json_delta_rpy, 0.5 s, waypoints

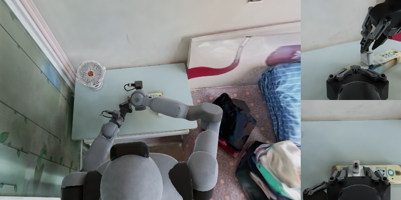R 576 -10 72, 53 1 -85, 1 -100 0, 42. L 578 34 28, 82 -47 -31, -50 -87 0, 0. Camera -45 -48 1268, 43 -2 -90, -9 -100 -2

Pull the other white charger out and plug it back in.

{"right": {"position": {"x": 5.0, "y": 0.5, "z": -14.2}, "rotation": {"roll": 0.0, "pitch": 0.0, "yaw": -0.1}}, "left": {"position": {"x": -6.0, "y": 1.0, "z": -14.2}, "rotation": {"roll": 0.7, "pitch": 1.6, "yaw": 0.1}}}
